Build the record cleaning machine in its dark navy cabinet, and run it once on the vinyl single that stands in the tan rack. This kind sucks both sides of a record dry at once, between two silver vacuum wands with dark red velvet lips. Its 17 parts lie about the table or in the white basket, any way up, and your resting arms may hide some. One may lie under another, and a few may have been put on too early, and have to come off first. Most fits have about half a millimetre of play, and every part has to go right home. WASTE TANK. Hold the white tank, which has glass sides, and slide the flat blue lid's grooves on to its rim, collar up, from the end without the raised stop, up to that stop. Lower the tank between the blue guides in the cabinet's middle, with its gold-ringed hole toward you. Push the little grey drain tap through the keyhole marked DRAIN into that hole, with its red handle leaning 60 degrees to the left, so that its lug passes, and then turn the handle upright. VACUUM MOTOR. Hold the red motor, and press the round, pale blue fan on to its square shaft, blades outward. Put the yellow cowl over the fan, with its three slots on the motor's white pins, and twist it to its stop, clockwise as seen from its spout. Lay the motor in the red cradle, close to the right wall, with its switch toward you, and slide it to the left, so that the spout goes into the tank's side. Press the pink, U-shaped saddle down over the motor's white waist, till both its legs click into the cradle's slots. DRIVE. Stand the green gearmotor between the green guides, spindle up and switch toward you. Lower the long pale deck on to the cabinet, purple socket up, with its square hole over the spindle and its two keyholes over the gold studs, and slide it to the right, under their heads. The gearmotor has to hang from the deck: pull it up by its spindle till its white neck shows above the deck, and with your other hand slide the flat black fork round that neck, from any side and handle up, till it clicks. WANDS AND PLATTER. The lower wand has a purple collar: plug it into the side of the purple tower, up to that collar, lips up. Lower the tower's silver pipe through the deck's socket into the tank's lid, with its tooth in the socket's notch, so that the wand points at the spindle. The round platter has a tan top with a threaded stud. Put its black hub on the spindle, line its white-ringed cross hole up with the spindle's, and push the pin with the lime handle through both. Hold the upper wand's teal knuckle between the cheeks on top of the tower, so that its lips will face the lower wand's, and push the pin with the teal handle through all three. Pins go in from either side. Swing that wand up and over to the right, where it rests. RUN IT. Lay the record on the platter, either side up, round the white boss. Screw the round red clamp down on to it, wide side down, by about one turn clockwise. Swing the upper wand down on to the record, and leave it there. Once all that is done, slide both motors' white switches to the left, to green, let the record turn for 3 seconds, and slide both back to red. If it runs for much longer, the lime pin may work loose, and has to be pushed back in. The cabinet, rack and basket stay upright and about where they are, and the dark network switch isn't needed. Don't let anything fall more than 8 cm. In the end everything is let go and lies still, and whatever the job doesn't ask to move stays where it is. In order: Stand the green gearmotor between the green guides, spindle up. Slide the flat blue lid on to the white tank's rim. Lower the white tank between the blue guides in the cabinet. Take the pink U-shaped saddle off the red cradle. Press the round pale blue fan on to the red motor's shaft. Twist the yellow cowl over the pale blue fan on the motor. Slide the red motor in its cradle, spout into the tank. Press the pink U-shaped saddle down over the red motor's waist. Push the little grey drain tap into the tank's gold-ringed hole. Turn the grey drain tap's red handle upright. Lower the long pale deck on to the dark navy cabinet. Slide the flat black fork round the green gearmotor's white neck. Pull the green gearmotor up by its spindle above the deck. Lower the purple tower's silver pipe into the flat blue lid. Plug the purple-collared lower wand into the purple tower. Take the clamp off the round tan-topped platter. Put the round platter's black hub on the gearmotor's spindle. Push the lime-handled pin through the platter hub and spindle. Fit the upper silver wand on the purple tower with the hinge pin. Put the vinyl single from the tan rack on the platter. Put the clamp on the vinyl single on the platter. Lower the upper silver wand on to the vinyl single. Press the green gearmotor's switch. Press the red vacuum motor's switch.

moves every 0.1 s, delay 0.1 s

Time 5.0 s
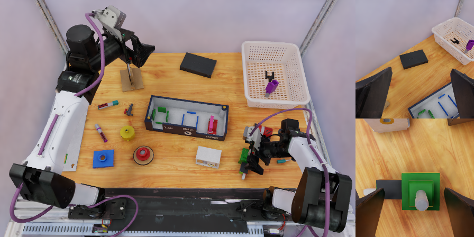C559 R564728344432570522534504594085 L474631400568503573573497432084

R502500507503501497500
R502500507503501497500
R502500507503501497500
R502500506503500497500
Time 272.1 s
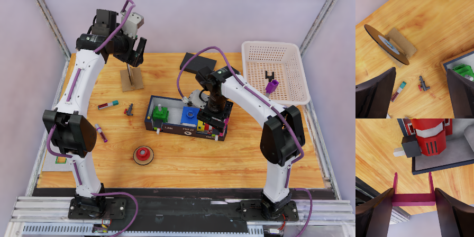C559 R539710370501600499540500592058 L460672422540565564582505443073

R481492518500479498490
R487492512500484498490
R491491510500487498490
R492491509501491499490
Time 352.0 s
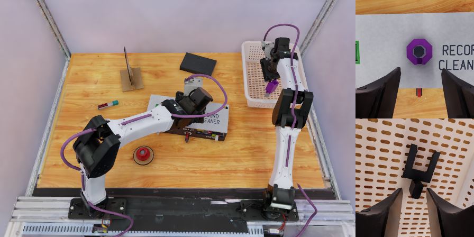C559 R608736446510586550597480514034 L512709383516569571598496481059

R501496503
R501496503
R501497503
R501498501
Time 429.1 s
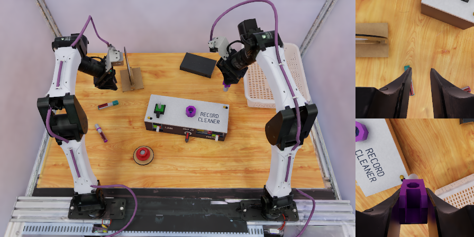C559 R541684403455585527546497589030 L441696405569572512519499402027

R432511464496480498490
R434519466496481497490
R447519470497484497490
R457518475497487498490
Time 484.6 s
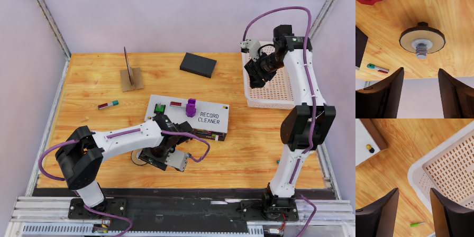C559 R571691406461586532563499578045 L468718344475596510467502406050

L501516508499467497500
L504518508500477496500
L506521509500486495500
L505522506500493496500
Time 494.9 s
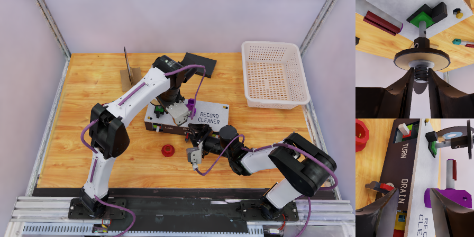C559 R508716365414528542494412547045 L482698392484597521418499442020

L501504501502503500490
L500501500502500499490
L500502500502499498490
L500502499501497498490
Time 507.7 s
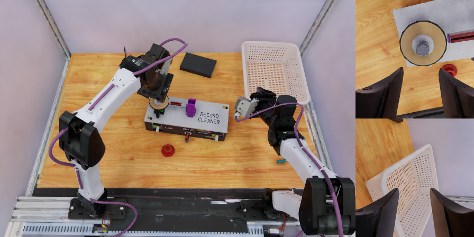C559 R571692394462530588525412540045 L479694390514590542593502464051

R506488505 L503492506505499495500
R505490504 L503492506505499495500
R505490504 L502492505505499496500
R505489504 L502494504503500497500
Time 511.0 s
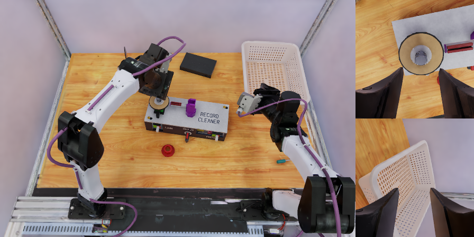C559 R573690395464529589526412539045 L481695393518587547594499466051

L502515510
L501511509
L500510508
L499511506501499501500
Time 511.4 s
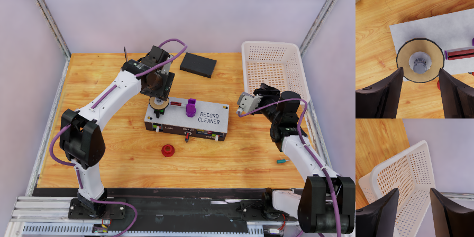C559 R573690395464529589526412539045 L482698395519586547594498466051

L499513506
L499513505
L499510505
L499507504
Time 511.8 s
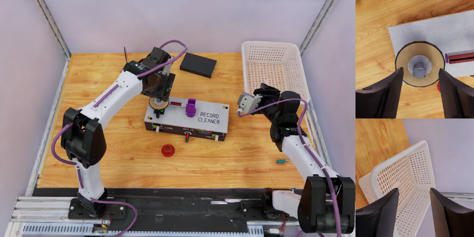C559 R573690395464529589526412539045 L482700395518587546594499466051

L499505504
L499505503
L499505503
L499504503
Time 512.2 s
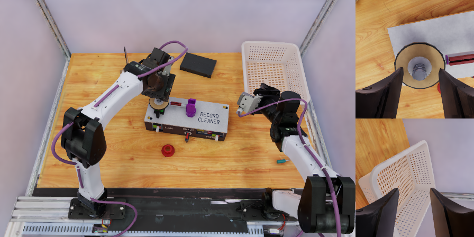C559 R573690395464529589526412539045 L482701396518587546594499466051

L499501503
L499500502
hold
hold
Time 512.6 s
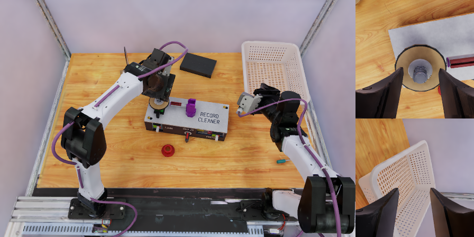C559 R573690395464529589526412539045 L482702396518586548594499466051

hold
hold
hold
L500500499499500501460
L500500499499500501460
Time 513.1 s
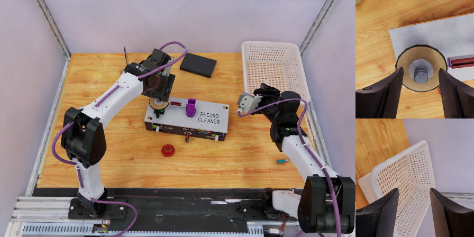C559 R573690395464529589526412539045 L482702396518586548594500466051

L500500499499500501460
L500500499499500500480
L500500499499500500480
L500500499499500500480
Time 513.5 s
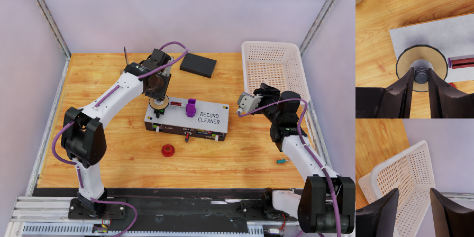C559 R573689395464529589526412539045 L482702396517586548594500466020

hold
hold
hold
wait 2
L503500497500516500490
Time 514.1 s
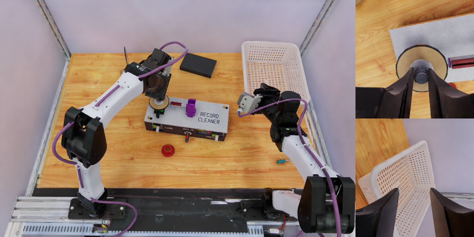C559 R573689395464529589526412539045 L482702396517586547594500466020

L506500495500532500490
L507500493500542500490
L506500492500545500490
L505500490500545500490
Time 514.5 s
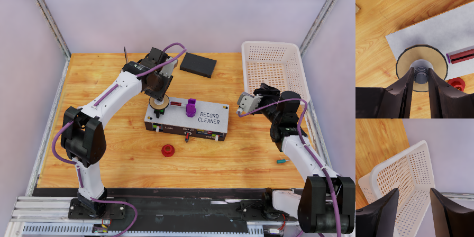C559 R573689395464529589526412539045 L483702396527587542584501446020

L504500489499545500490
L502501488499545500490
L501501487499545500490
L500501486499544500490
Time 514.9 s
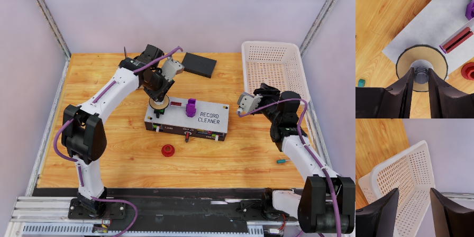C559 R573689395464529589526412539045 L484702395541587529557501418020

L499501485498544500490
L497500484497544500490
L496500483497544500490
L496499489498539500490
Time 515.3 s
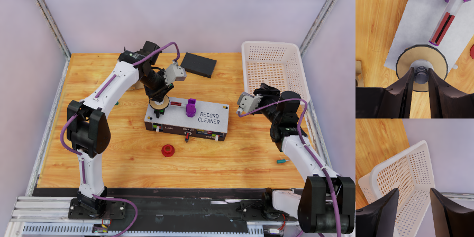C559 R573689395464529589526412539045 L484702394548587510521500402020

L497498495500534499490
L497498496500524499490
L497498496500515498490
L497498497501508498490
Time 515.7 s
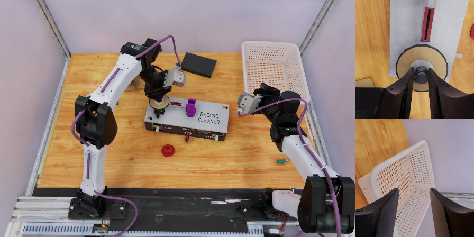C559 R573689395464529589526412539045 L484702393549587495491499400020

L498498499501504498490
L498498500
L498498500
L498498500
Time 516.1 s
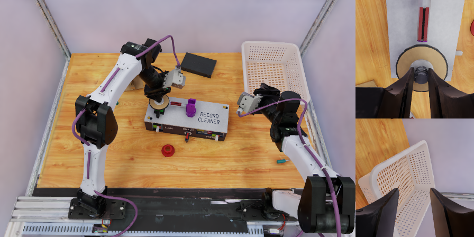C559 R573689395464529589526412539045 L484702393549587493486500401020

L499498500
hold
hold
hold
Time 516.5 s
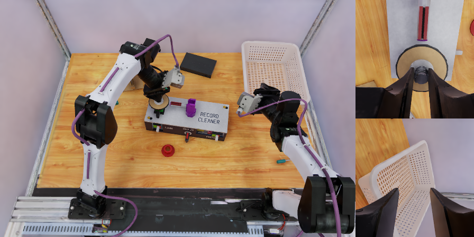C559 R573689395464529589526412539045 L484702393550586492486500401020

hold
hold
L499499499500500501490
L499499499
L500499500
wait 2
L500499500500500500532
L500499500500500500532
L500499500500500500530
hold
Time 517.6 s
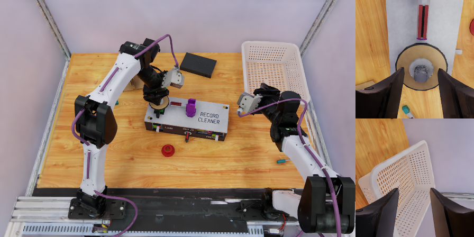C559 R573689395464529589526412539045 L483702393550586492486499401050

L502499500
L502499500
L502500500
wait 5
L498497498499500501500
L494493496497500501500
L490485498497494502500
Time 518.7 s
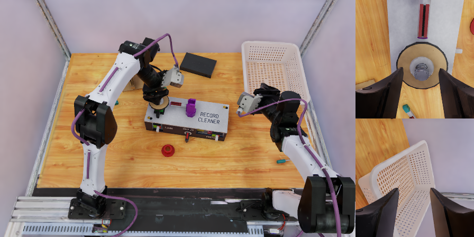C559 R573689395464529589526412539045 L483701393550586493486500401051

L487481500497489503500
L486481502496477506500
L487481503496466508500
L490481501495453510500
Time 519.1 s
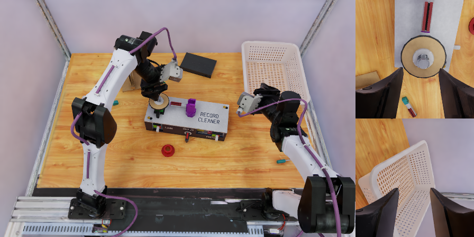C559 R573689395464529589526412539045 L481694394549587497495500400051

L492477500496444511500
L495476499497437511500
L498476499499433511500
L499486501498435511500
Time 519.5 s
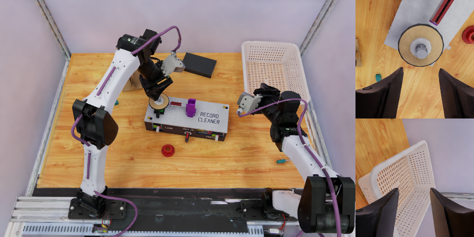C559 R573689395464529589526412539045 L479692393535593509540494408051

L499496502497438510500
L499504503496453508500
L500515503495467507500
L499515502495480505500
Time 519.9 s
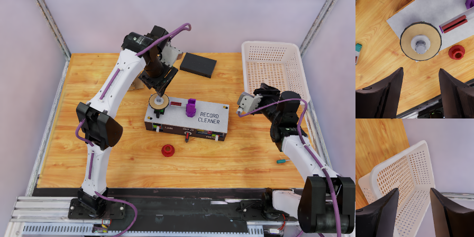C559 R573689395464529589526412539045 L481688393520596522578498438051

L499509502498488504500
L499502501500492502500
L499500502501494502500
L499501502501495502500
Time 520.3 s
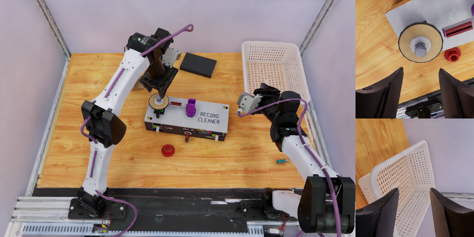C559 R573689395464529589526412539045 L481691393516597520585497447051

L499501502501496502500
L500502502501497502500
L500502502
L501502502
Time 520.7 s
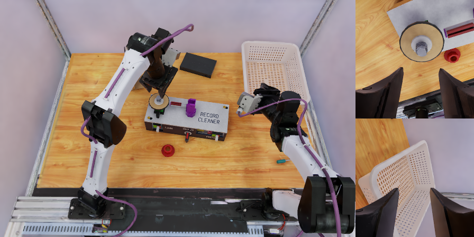C559 R573689395464529589526412539045 L480691393514597521586498449051

L500501502
L500500501
hold
hold
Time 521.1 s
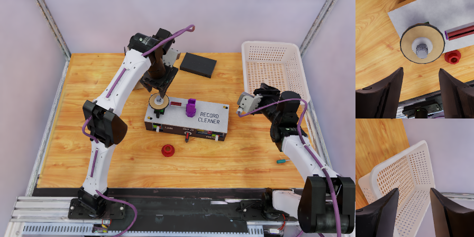C559 R573689395464529589526412539045 L481691394513597521587500450051

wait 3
L502505504502501499500
L505510508503501498500
L505517509503501498500
L505516509504501498500
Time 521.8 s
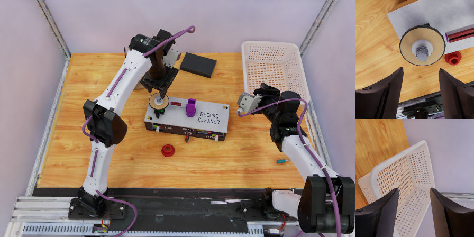C559 R573689395464529589526412539045 L481694394512597520587500450051

L505509508505501497500
L505502507506501497500
L504497506506501497500
L503496504505501497500
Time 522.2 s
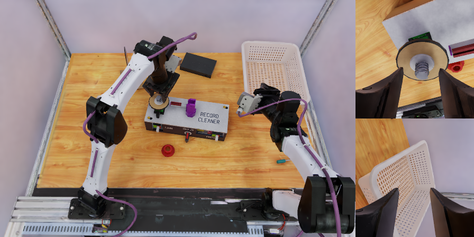C559 R573689395464529589526412539045 L482702396511598519587500450051

L502495503505501497500
L501496500504501498500
L500497499503501498500
L500494499503501498500
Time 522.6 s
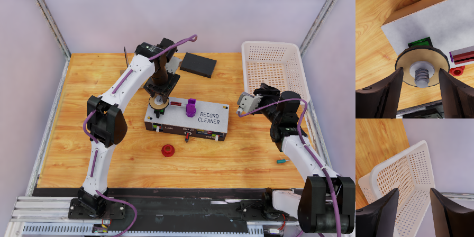C559 R573689395464529589526412539045 L482705396511598519587500450051

L500492499503501498500
L500492499503501498500
L500492499503501498500
L500492499503501498500
L500492499503501498500
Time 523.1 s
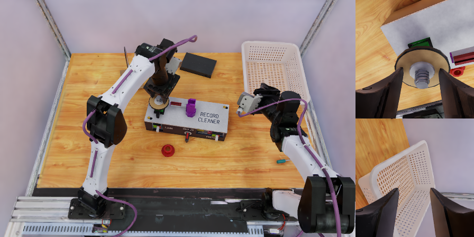C559 R573689395464529589526412539045 L482705396511598519587500450051

L500492499503501498500
L501493500503501499500
L501495501
L501498501
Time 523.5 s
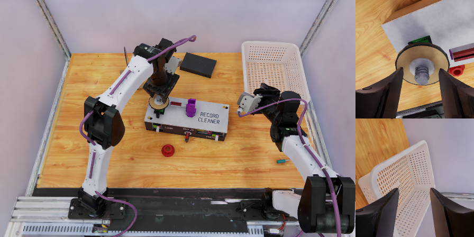C559 R573689395464529589526412539045 L482703396513597521587500450051

hold
hold
hold
hold
hold
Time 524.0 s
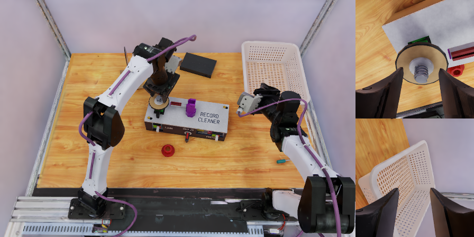C559 R573689395464529589526412539045 L482702396513597522586500450051

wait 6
L499501500499500500460
L499501500499500500460
L500501500499500500460
L500501500499499500480
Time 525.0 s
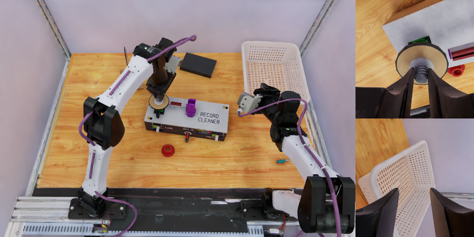C559 R573689395464529589526412539045 L482702396513597522586500449020

L500501500499499500480
L500501500499499500480
hold
hold
hold
